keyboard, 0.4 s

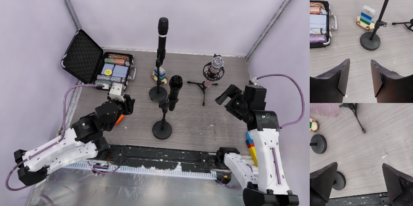R 338 692 367, 3 70 72, 83 39 -41, 86. L -113 675 383, 33 25 91, 94 -14 -30, 41. Camera 912, 1 88 47, 100 -1 0

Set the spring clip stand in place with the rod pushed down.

L> d35 f7 s31 i3 e5 j1 x1
